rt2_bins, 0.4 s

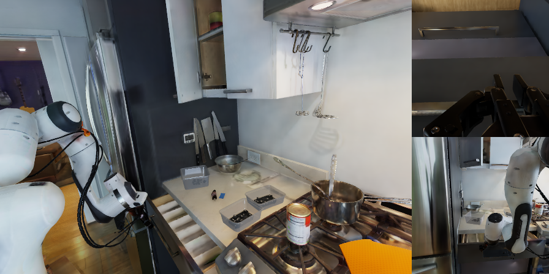R 498 257 -98, 36 -13 -92, 36 93 1, 20. Camera 6 -579 580, 75 62 -25, 62 -78 -9

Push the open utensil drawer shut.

0 183 109 127 124 114 128 196
